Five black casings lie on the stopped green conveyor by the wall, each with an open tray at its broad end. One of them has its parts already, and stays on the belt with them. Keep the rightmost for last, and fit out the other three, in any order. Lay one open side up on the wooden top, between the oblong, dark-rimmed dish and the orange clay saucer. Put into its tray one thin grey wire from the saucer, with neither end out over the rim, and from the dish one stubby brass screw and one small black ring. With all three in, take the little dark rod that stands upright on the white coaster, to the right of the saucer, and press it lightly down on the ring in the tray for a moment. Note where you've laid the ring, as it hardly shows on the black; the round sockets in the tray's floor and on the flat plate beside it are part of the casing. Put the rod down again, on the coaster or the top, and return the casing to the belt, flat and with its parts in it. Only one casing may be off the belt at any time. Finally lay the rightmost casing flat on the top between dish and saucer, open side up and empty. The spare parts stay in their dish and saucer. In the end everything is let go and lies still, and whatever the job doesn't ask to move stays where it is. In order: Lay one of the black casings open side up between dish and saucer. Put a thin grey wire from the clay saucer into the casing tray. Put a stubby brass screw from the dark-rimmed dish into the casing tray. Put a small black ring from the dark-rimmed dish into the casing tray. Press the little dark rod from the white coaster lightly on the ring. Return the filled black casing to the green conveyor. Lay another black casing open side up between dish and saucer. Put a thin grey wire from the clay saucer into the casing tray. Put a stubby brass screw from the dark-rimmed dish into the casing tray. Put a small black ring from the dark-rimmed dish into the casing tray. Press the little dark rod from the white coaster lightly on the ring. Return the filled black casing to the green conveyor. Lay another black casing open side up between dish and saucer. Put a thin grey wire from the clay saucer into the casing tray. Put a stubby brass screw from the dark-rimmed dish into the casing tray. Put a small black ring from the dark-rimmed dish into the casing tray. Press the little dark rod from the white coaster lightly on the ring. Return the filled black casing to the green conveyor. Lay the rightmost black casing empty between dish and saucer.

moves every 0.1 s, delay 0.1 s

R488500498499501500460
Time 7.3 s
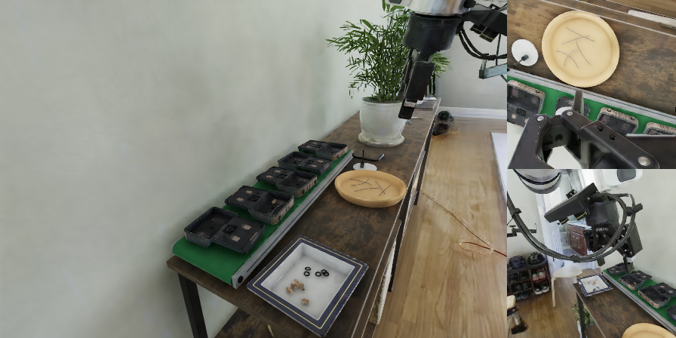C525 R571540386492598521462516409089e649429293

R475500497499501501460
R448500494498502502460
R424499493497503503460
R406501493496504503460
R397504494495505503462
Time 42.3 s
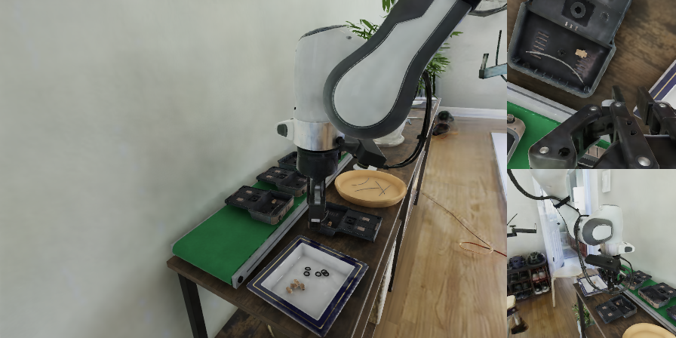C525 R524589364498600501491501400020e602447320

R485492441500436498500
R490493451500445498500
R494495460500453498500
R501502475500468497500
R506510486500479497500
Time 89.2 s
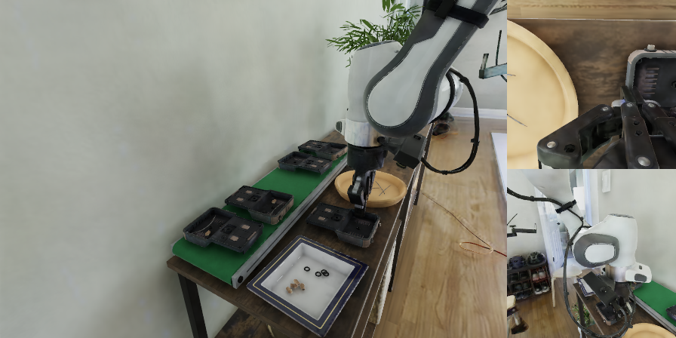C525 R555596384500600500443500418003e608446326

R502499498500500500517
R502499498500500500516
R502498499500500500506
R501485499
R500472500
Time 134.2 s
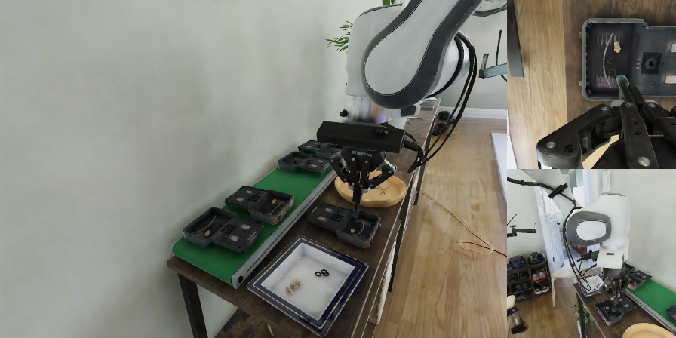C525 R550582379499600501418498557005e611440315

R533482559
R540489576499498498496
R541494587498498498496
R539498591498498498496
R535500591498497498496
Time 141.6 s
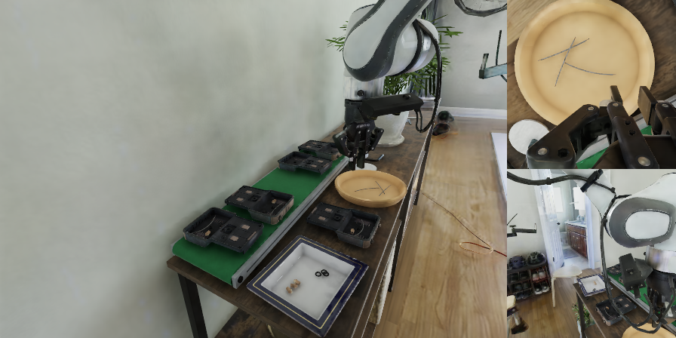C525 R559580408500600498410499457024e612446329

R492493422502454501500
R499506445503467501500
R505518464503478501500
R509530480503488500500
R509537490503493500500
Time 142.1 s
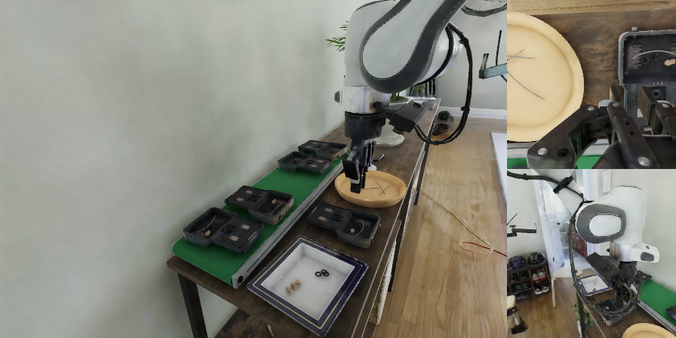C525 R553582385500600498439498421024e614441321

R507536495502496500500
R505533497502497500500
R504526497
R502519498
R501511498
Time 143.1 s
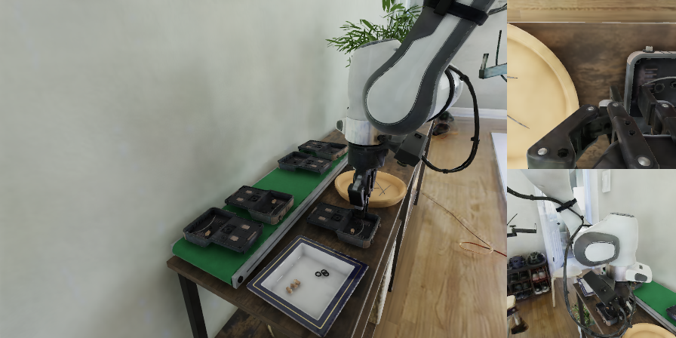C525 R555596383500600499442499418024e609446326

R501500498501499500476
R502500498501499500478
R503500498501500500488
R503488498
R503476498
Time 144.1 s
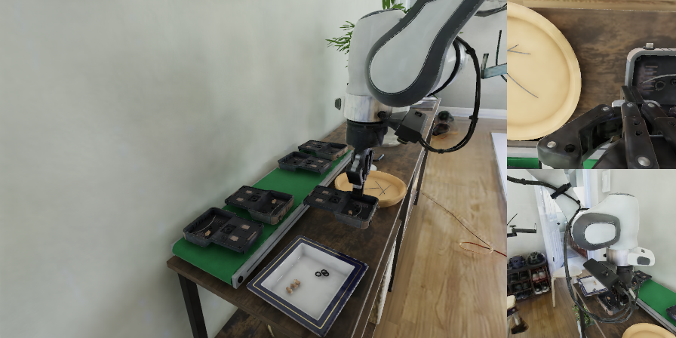C525 R553582385498600501444500417003e614441321

R500478506499503498497
R485490525499504497497
R471495543498505497497
R456497562498505497497
R446501574498506497497
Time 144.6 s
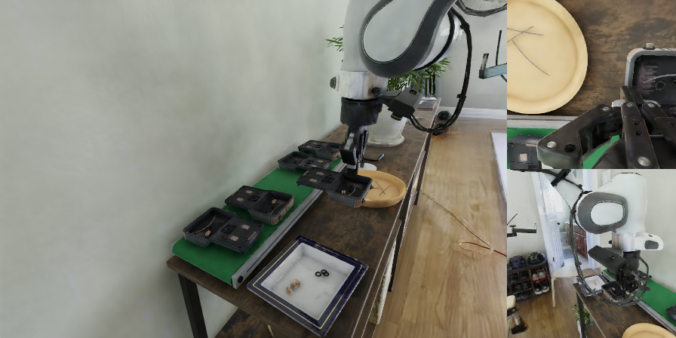C525 R549574391497600502443500418003e616440320

R444504574498506497497
R444507570498506497497
R455510553497506498497
R465511539497505498497
R477518522497504498497
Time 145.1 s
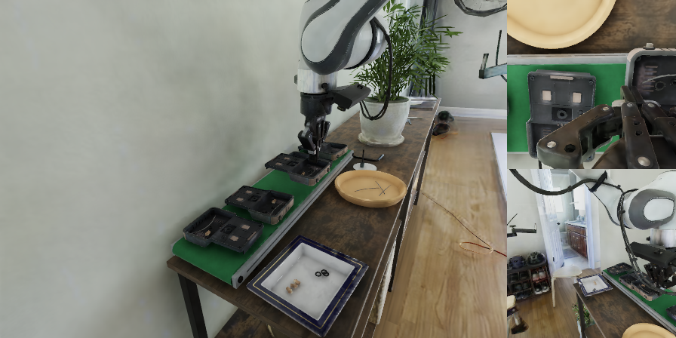C525 R533575414498600502440501420003e604454333

R485522511497503498497
R491522504498503498497
R493519501498503499497
R493513501498503499497
R492509502
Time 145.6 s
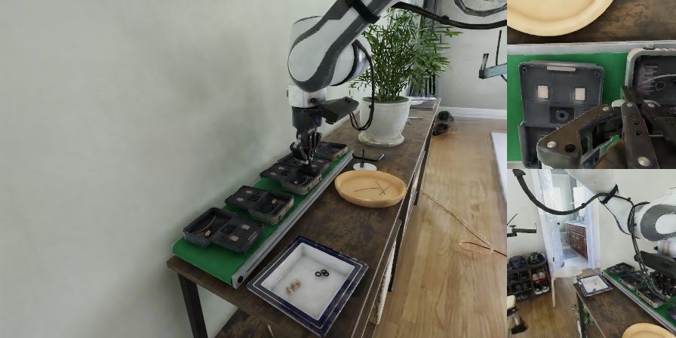C525 R530583418500600500439500421003e599462338

R492506503
R492504503
R492502503
R492501502
R492501502
R492501502
R492501502
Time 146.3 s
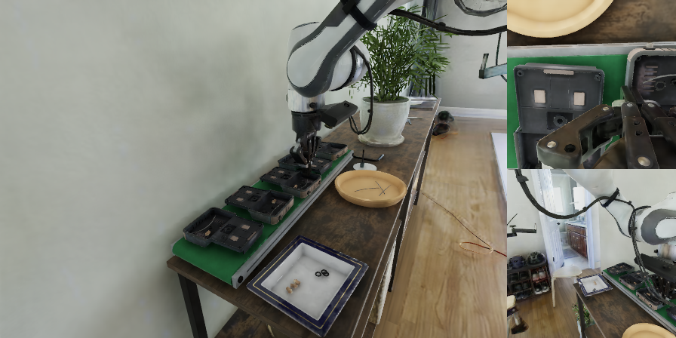C525 R530585418500600500439500421003e598463339

R493501502
R495501501
R497501500
hold
hold
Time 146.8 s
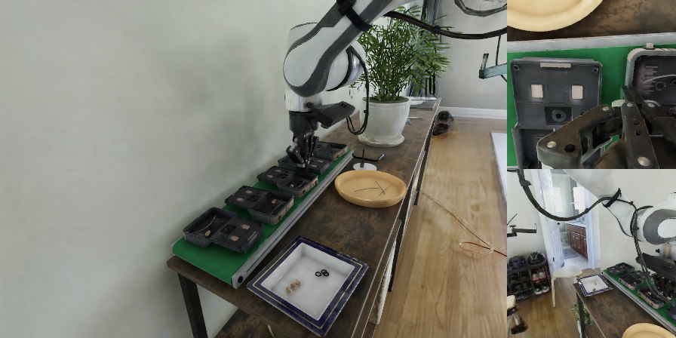C525 R528585419500600500437499422003e598464339

hold
hold
hold
hold
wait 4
R500501499500500500517
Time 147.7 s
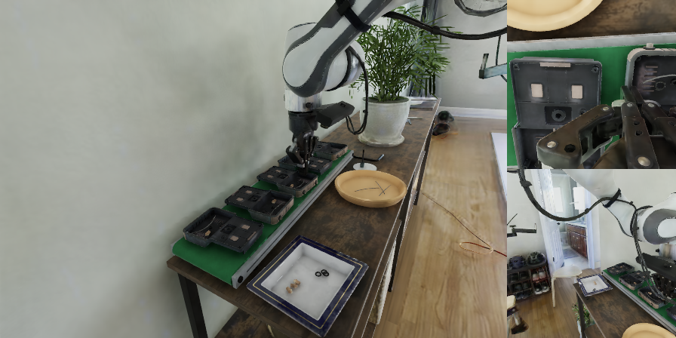C525 R528585419500600500437500422003e597465339

R500501499500500500517
R501501499500500500516
R502498501501500500507
R502482503
R503470503
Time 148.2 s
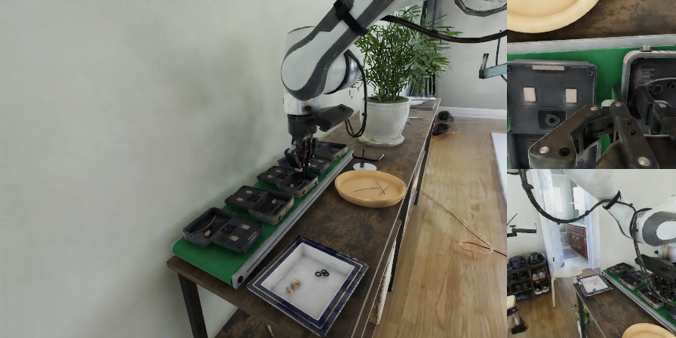C525 R527587418500600499437499422020e597465339

R504463504
R507460503
R512469518502500502500
R516479534504500504500
R521489557506500507500
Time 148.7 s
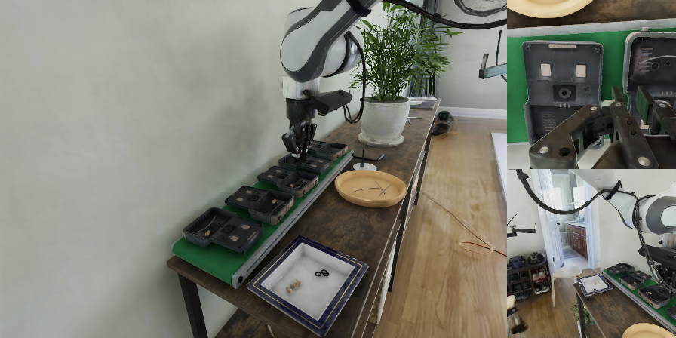C525 R526577422498600502437500423020e599463339

R523494575508500510500
R520499576508500511500
R515502570507499510500
R506509547505498507500
R497515528504498505500
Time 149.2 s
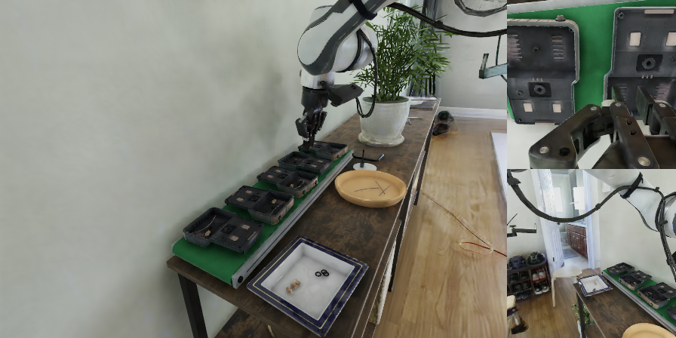C525 R536576446489599510434500425020e603467346

R492512513502498504500
R491507506502498503500
R494500504501498502500
R497496504501498502500
R498495504
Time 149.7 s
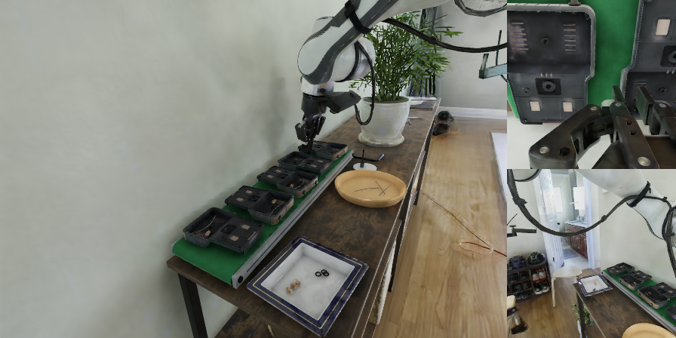C525 R535580450486598512434500425020e603472349

R499496503
R500498502
hold
hold
hold
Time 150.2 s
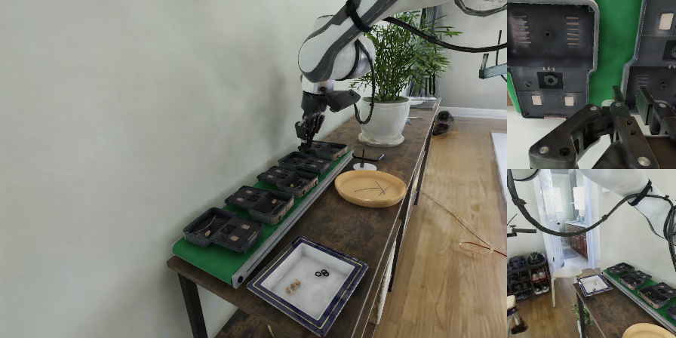C525 R535579452485598512435500424020e603472349

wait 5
R501506499
R501513498500501500500
R501518498
R501520498
R500517498
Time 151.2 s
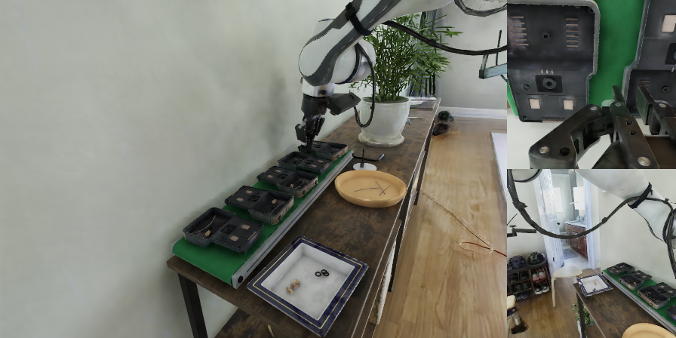C525 R535582451485598512436500424020e603472350

R500513499
R499507499
R499503499
hold
hold
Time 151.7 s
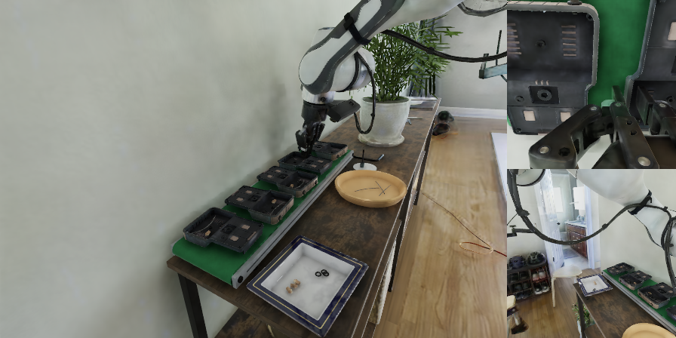C525 R535585451485598513436500424020e602474351

hold
R500501500500501500480
R500501500500501500480
R500501500500501500482
R500501500500501500492
R500489500
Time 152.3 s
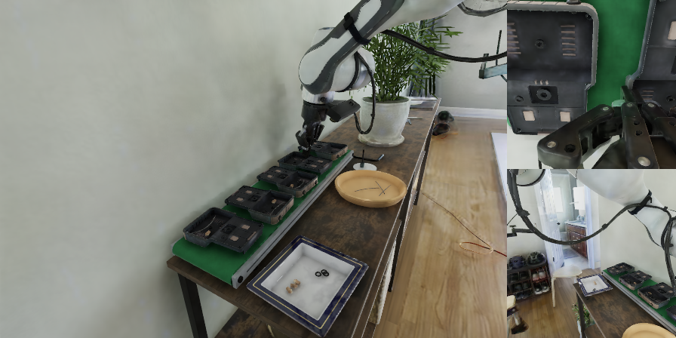C525 R535585451485598512435499424003e603474350

R500477500
R500466500
R501458499
R504466490
R507477482
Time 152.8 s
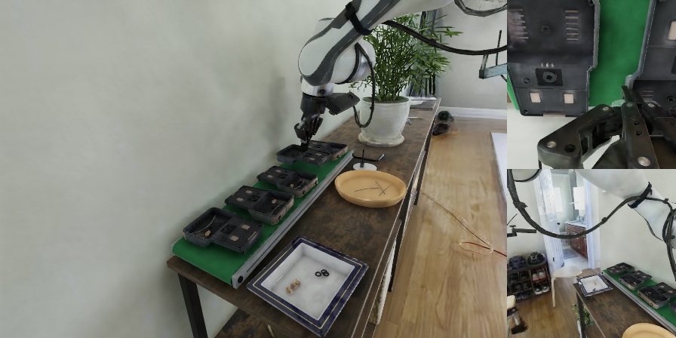C525 R533579453483597514435500424003e603471349

R512488459498499497497
R516494439498498497497
R520494419498497498497
R524492405499496498497
R528489396499496498497
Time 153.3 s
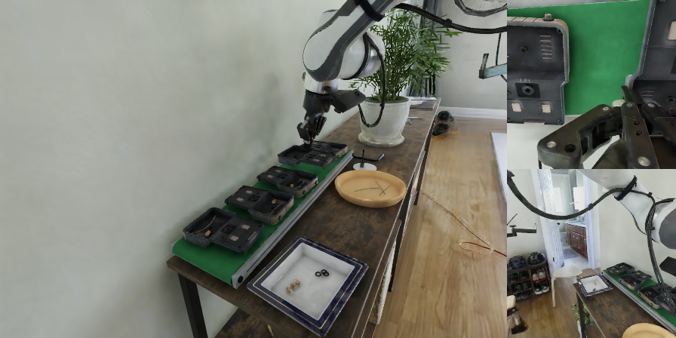C525 R534577439483598513437499422003e605462342

R531488392500496498497
R532487395500496499497
R533487399500496499497
R530494417501497499497
R527500434501497499497
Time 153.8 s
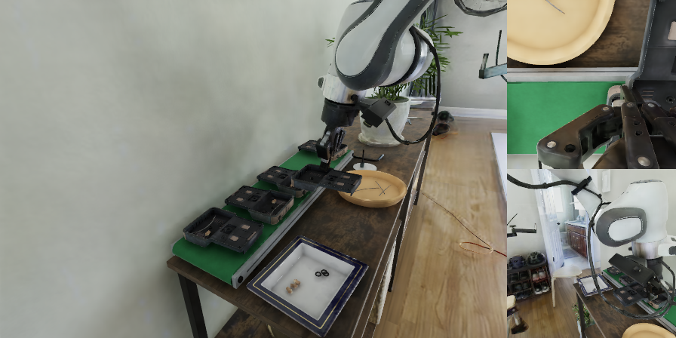C525 R539577403483598510442498419003e611445327

R520516459
R515530478
R509535492
R505536498
R501530502
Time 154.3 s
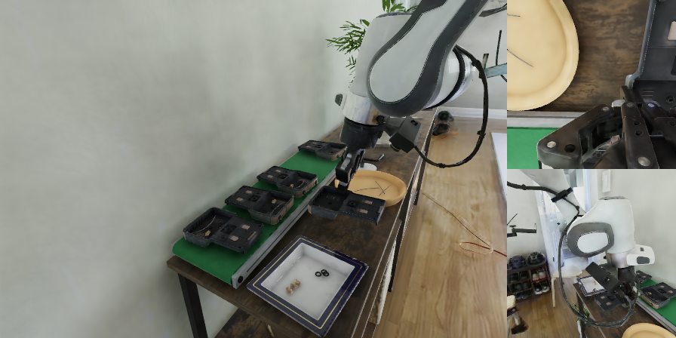C525 R545585389483598511443499418003e613442323

R499524503
R498516504
R496511505
R496507505
R495505506
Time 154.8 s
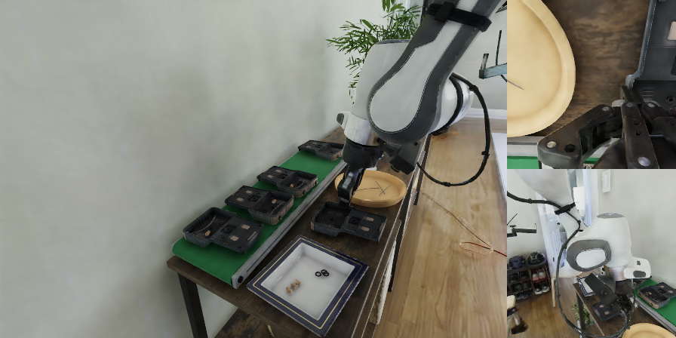C525 R547594388484598511443500418003e609446327

R495502506
R495501506
R495499506
R495499506
R496499506
R496499506
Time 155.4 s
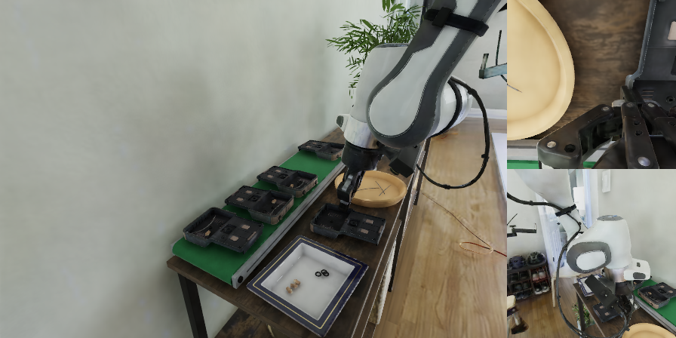C525 R546595388484598511443500418003e608447327

R497500505
R498500503
hold
hold
hold
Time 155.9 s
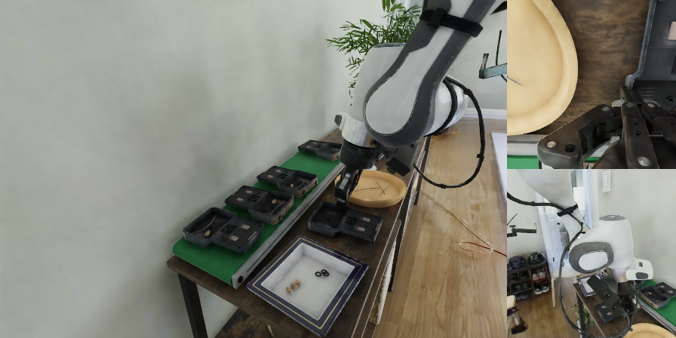C525 R545595390483598511443500418003e608448328

hold
hold
R501500499500500499517
R501499499500500499517
R501499499500500499516
R501499499500500499507
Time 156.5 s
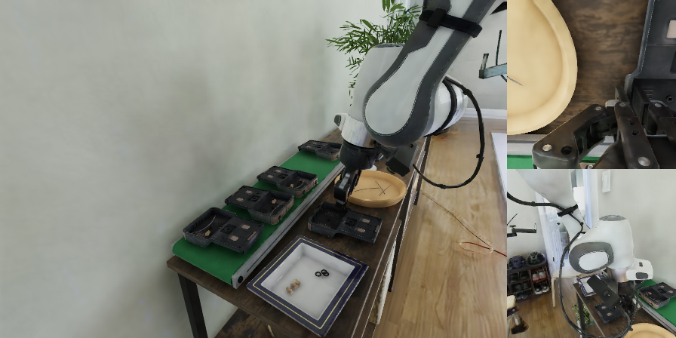C525 R545595390483598511443500417013e608448328

R501487499
R501475500
R504471503500497499500
R508469506499494498500
R522478518498480495500
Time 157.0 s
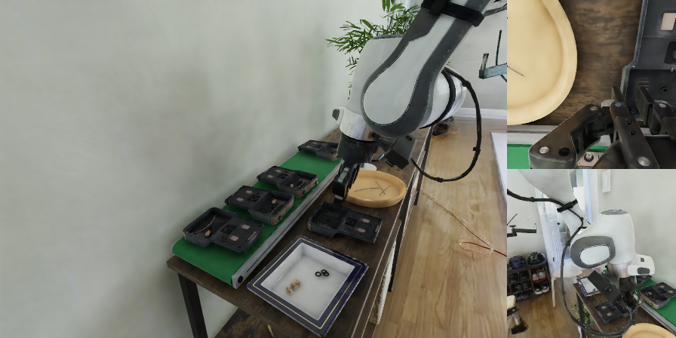C525 R544591390483598510445499417020e610446327

R534486531498467493500
R545493546498454490500
R551497555498445488500
R544500552499449488500
R534504546500454490500
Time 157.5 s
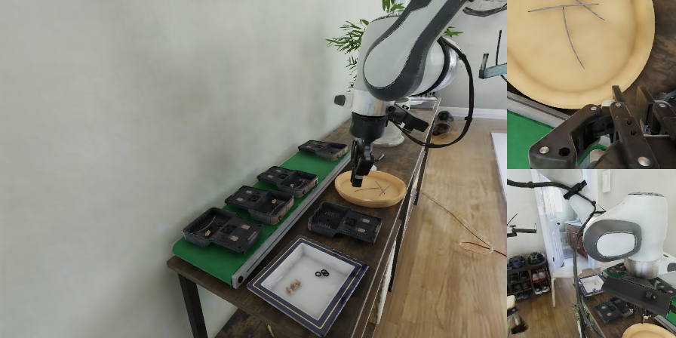C525 R559585403492600501490500400020e617445330

R517513529500468493500
R506521517500479496500
R499519507500489498500
R497514504500494499500
R497507504501497500500
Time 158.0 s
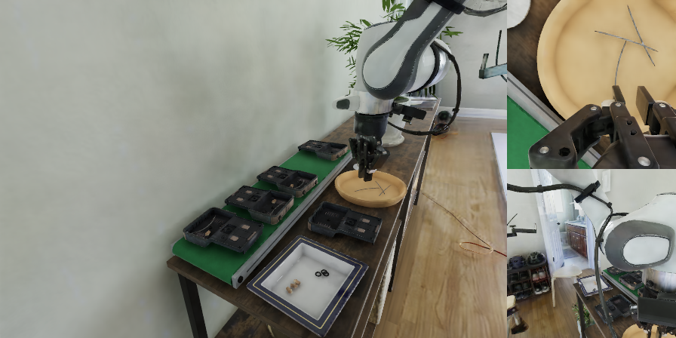C525 R567589412500600499524499403020e618448337

R498503505
R499501505
R499502504
R499502503
R499502503
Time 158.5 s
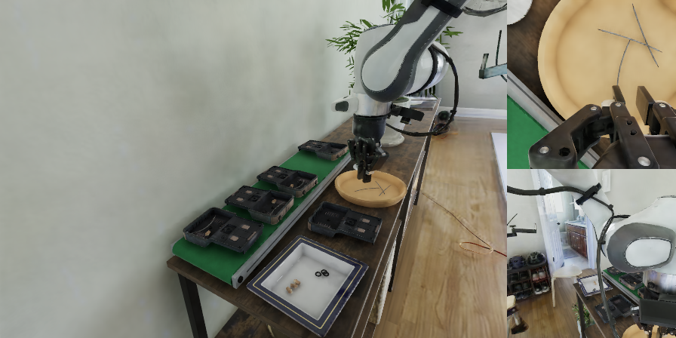C525 R566589412500600499526499403020e617449338

R499502502
R499502502
hold
hold
hold
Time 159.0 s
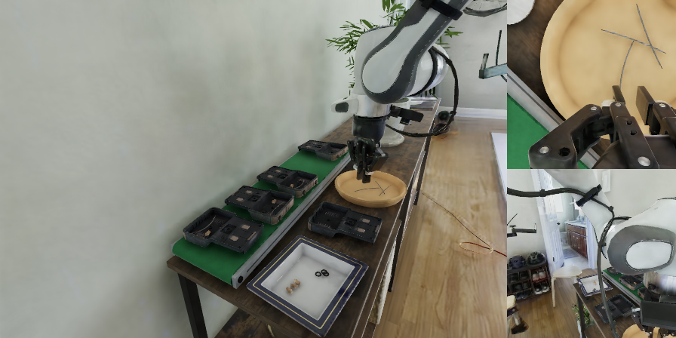C525 R566590413500600500526500403020e618450338

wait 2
R500505500
R499511501
R499515501
R499517501
R499515501
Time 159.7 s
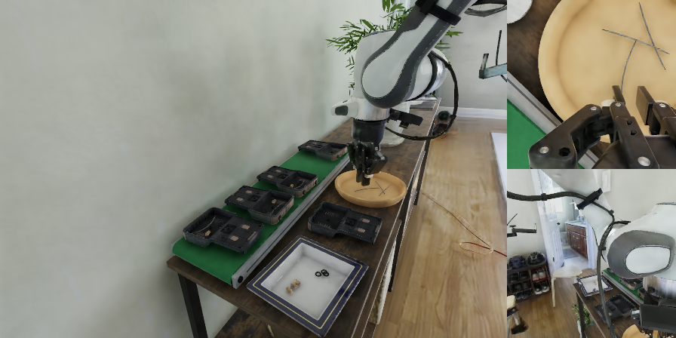C525 R566593413500600500526500403020e617451339

R499512502
R499508502
R500506502
R500504502
R500503502
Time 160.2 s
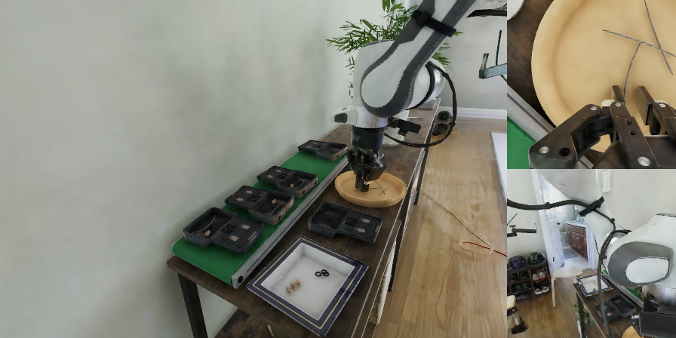C525 R566597413500600500526500403020e616453341

R500502502
R500501502
hold
hold
hold
R501501501500499499480
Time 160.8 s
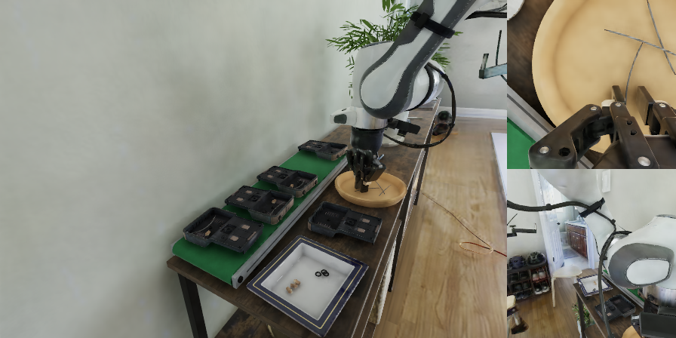C525 R566597413499600500526500403020e616453342

R501501500500499499480
R501500500500499499482
R501500499500500499492
R501490499
R501481499
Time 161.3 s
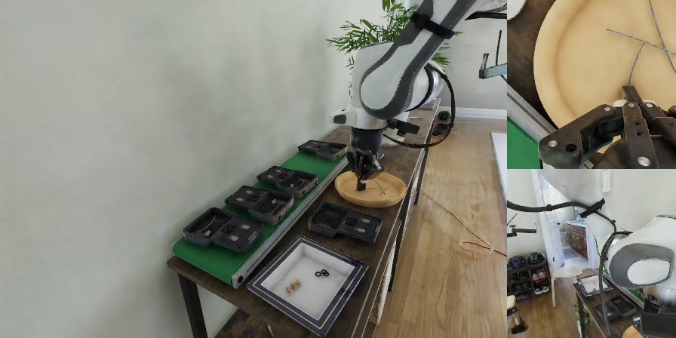C525 R566597414500600500526500404001e616453342

R501469499
R503458497
R504454495
R504454493
R504467491
